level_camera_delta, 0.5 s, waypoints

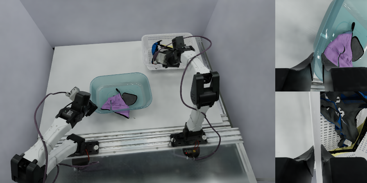R 192 868 644, -31 88 35, -4 -38 93, 12. L -264 889 371, -3 78 63, 73 -41 54, 15. Camera 993, -2 89 47, 100 2 0

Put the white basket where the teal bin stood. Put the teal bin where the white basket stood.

R573503498498496505488 L429507519497498496485
